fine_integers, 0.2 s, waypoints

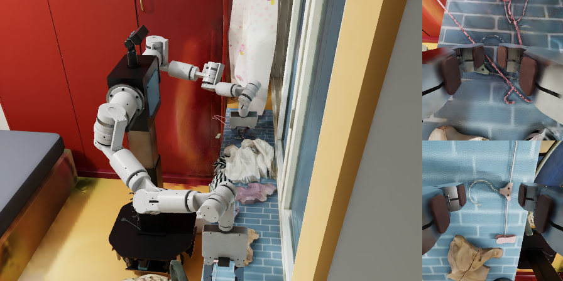R 494 -774 43, -1 -5 -100, -100 1 1, 100. L 531 297 22, -2 57 -82, 100 3 0, 32. Camera 532 -1624 1276, -8 82 -56, 100 10 0
49363,-77425,4283,21758,-22072,462,9993,53063,29721,2214,-18378,-18991,-5824,3150

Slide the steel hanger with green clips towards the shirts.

49705,-77486,3381,21937,-22415,70,9955,52983,30248,4653,-18394,-18983,-5859,3075
